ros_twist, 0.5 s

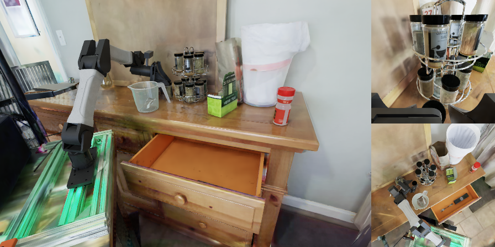R 408 361 89, 91 -37 -21, -38 -93 -1, 60. Camera 207 -587 340, 25 85 -47, 95 -32 -7

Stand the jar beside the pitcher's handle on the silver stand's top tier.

twist: {linear: {x: -0.001, y: -0.001, z: 0.002}, angular: {x: 0.00, y: 0.00, z: 0.00}}
gripper: {position: 0.057}
